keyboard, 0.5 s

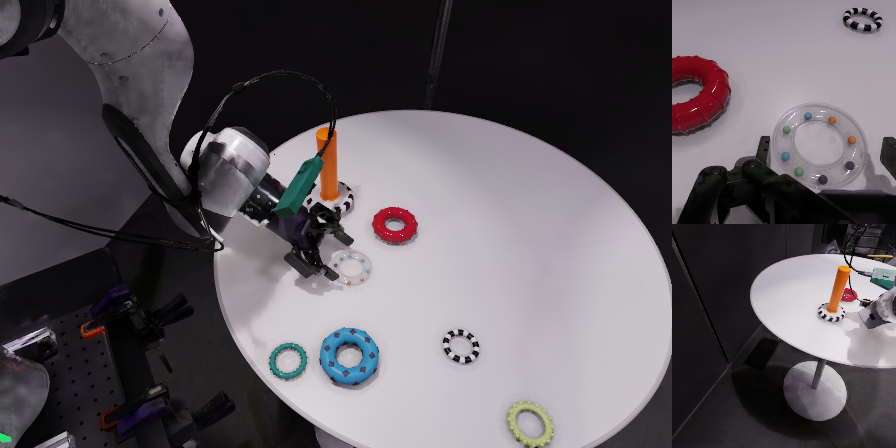R 14 661 505, 78 57 -28, -32 -3 -95, 87. Camera 691, 0 74 67, 100 0 0

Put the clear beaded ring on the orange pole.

> d12 f9 s4
